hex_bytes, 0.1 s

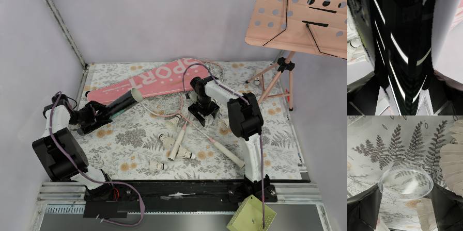R 147 940 525, 2 100 -2, 76 0 65, 67. L -325 819 490, 48 77 42, -34 -27 90, 66. Camera 955, -2 86 51, 100 3 0

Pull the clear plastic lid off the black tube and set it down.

8038017FC800800800B0B800800800800800800B64
